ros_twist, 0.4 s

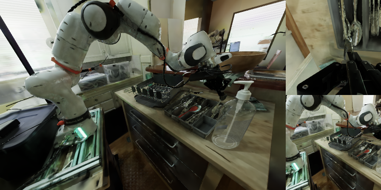R 773 -282 124, 34 -33 -88, 1 94 -35, 3. Camera 215 -554 383, 30 85 -43, 92 -38 -11

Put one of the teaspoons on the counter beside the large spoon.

twist: {linear: {x: -0.124, y: 0.139, z: 0.140}, angular: {x: -0.02, y: 0.10, z: -0.02}}
gripper: {position: 0.000}
